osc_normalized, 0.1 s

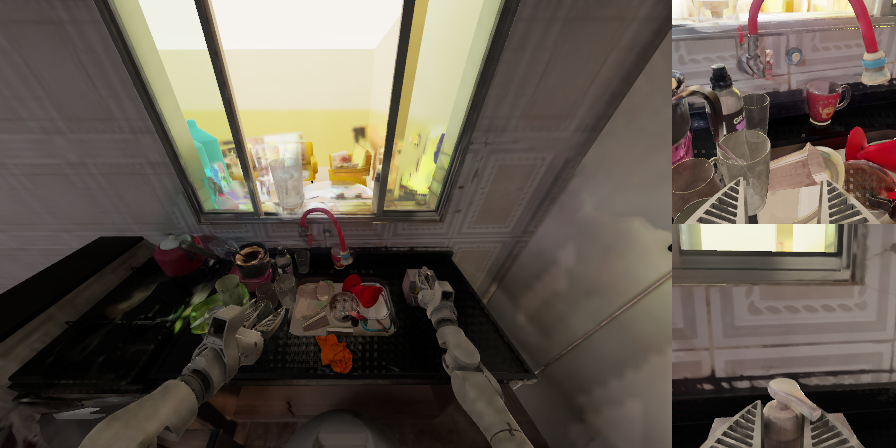R 608 -340 137, 98 -13 -13, -13 -99 0, 28. L 387 214 230, 86 -21 -46, -24 -97 -1, 52. Base. Camera 60 26 743, 84 0 -55, 0 -100 0

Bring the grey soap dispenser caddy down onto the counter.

[0.001, 0.003, 0.001, 0.000, -0.005, 0.000, 0.20, 0.000, 0.000, 0.000, 0.000, 0.000, 0.000, 0.13, 0.000, 0.000, 0.000]
